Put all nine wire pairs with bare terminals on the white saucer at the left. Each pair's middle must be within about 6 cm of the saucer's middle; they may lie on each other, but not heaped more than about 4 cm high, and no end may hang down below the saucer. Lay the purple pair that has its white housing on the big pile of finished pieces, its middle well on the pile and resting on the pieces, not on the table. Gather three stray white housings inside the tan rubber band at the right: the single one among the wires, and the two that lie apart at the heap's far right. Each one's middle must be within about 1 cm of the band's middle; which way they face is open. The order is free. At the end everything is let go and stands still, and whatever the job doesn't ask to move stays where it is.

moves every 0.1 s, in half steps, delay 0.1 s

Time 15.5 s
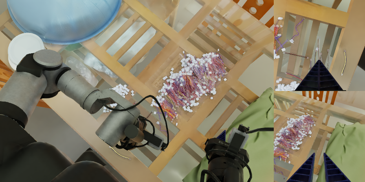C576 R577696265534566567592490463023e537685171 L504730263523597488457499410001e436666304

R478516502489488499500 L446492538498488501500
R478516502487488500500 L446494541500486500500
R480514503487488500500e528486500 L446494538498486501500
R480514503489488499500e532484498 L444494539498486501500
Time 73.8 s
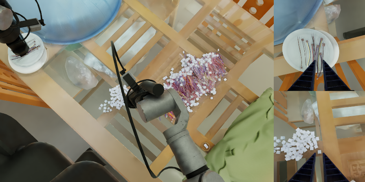C576 R498739309465585539575500566019e544662224 L392727344501600500555499417020e385607303

R498496504e505492503
R502498503
hold
hold
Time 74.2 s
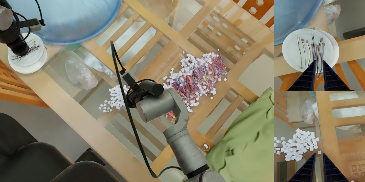C576 R498739309465585539575500566019e544661225 L392727344501600500556499417020e385608303

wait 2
R498514501 L500510500
R500528500 L498520501
R500532497 L499520498
R500526497 L498516501
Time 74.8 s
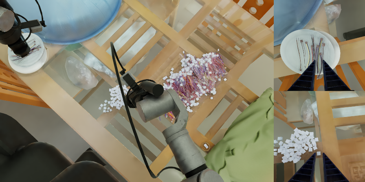C576 R498742310465585540575499567019e543662225 L392730344501600500556499417020e386610303

R499516498 L498512501
R496512498 L500508500
R498508497500500500481 L500504500500500500514
R498504497500500500481e505492503 L500502500500500500514
